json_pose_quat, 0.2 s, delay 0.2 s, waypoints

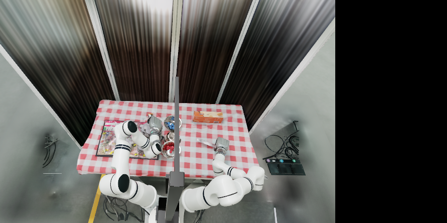R 411 -309 36, 17 45 -88, 95 -30 3, 24, tips -21 100 109, -39 121 136, -35 88 77, -47 85 61, -66 89 51. L 462 139 144, 4 18 -98, 98 -19 0, 93, tips 9 76 135, 22 155 141, 29 86 94, 42 85 73, 60 88 60. Camera -195 20 1352, 56 2 -83, 7 -100 2
{"right": {"position": [0.411, -0.309, 0.036], "rotation": [0.134, -0.781, -0.574, -0.205], "gripper": 0.024, "thumb": [-0.021, 0.100, 0.109], "index": [-0.039, 0.121, 0.136], "middle": [-0.035, 0.088, 0.077], "ring": [-0.047, 0.085, 0.061], "little": [-0.066, 0.089, 0.051]}, "left": {"position": [0.462, 0.139, 0.144], "rotation": [0.060, -0.769, -0.632, -0.073], "gripper": 0.093, "thumb": [0.009, 0.076, 0.135], "index": [0.022, 0.155, 0.141], "middle": [0.029, 0.086, 0.094], "ring": [0.042, 0.085, 0.073], "little": [0.060, 0.088, 0.060]}}

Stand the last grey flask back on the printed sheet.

{"right": {"position": [0.413, -0.313, 0.010], "rotation": [0.138, -0.797, -0.554, -0.197], "gripper": 0.000}, "left": {"position": [0.456, 0.204, 0.142], "rotation": [0.062, -0.769, -0.633, -0.070], "gripper": 0.068, "index": [0.022, 0.155, 0.142]}}
